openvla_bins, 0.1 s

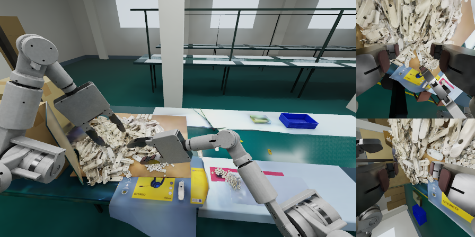R -207 175 737, -84 23 49, 44 82 37, 101. L -334 89 747, 20 67 71, 77 -56 31, 101. Base. Camera 662, 0 -83 -55

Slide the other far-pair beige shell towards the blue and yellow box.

127 128 128 128 128 128 255 128 128 128 128 128 128 254 128 128 128
